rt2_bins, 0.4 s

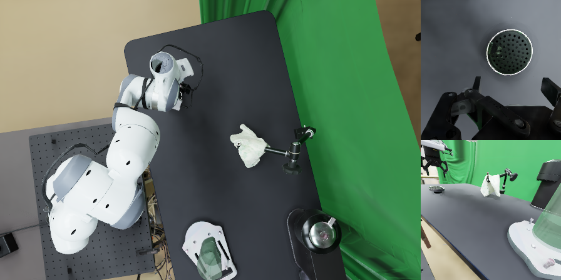R 365 402 105, -1 -1 -100, -87 50 1, 84. Camera 474 112 1379, 1 4 -100, 99 -16 0

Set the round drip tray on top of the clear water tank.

0 128 131 119 128 128 128 0
